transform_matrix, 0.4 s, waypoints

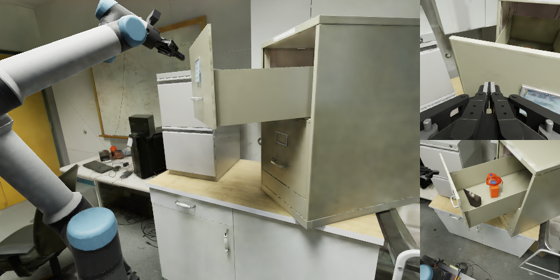R 449 11 705, 80 -38 -47, -43 -90 1, 1. Camera -228 -553 563, 81 53 -23, 54 -84 -6
matrix: 0.431 -0.425 0.796 0.449 -0.195 -0.905 -0.378 0.011 0.881 0.007 -0.473 0.705; gripper: 0.001

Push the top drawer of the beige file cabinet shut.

matrix: 0.431 -0.424 0.796 0.464 -0.195 -0.905 -0.377 -0.002 0.881 0.007 -0.473 0.705; gripper: 0.000
